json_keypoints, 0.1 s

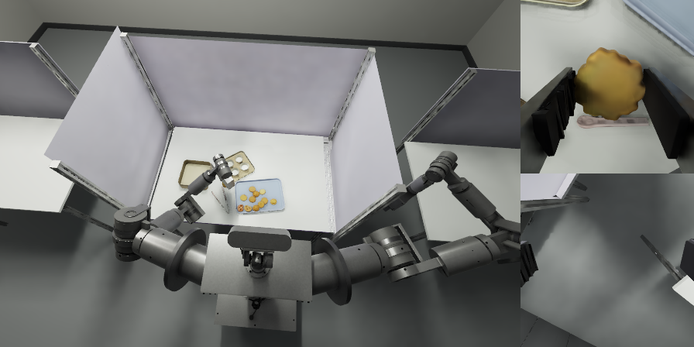R 291 -608 371, 1 0 -100, 64 -77 1, 96. L 455 241 91, 0 0 -100, -74 -67 0, 41. Camera -146 -4 1428, 46 2 -89, 7 -100 1
{"right": {"points": [289.8, -607.9, 490.8, 254.2, -563.8, 370.2, 328.7, -652.8, 371.5]}, "left": {"points": [454.9, 240.7, 210.7, 432.4, 220.2, 90.7, 477.3, 261.2, 90.7]}}

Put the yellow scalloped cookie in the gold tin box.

{"left": {"points": [462.9, 301.4, 212.6, 441.6, 281.9, 92.6, 484.4, 321.5, 92.7]}}
